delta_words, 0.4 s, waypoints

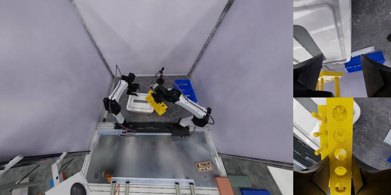R 68 673 356, -37 79 49, 80 0 60, 39. L -124 742 482, 14 98 12, 22 -15 96, 76. Camera 955, -3 87 49, 100 4 0

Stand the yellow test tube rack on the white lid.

R left 2 away 1 close 39 L left 72 up 10 near 30 tipaway 18 cw 29 tipright 11 open 1
